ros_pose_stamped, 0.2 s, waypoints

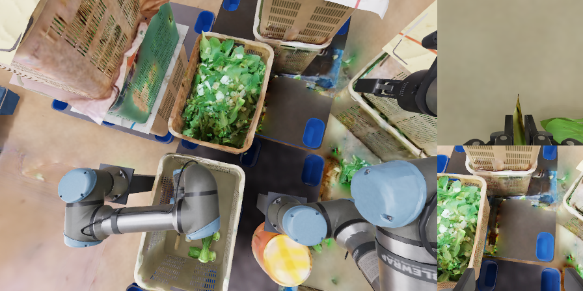R 369 -446 1077, 48 1 -88, -1 -100 -2, 88. L -33 -2 215, 0 1 -100, -1 100 1, 15. Camera 99 -133 1533, 17 8 -98, 16 -99 -6
right_pose: {position: {x: 0.3694, y: -0.4464, z: 1.0766}, orientation: {x: -0.969, y: 0.005, z: -0.245, w: 0.008}}
right_gripper: {position: 0.0876}
left_pose: {position: {x: -0.0333, y: -0.0021, z: 0.2149}, orientation: {x: 0.003, y: -1.000, z: -0.003, w: 0.001}}
left_gripper: {position: 0.0147}

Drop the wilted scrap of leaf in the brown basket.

left_pose: {position: {x: -0.0327, y: -0.0046, z: 0.2167}, orientation: {x: 0.002, y: -1.000, z: -0.001, w: 0.000}}
left_gripper: {position: 0.0000}
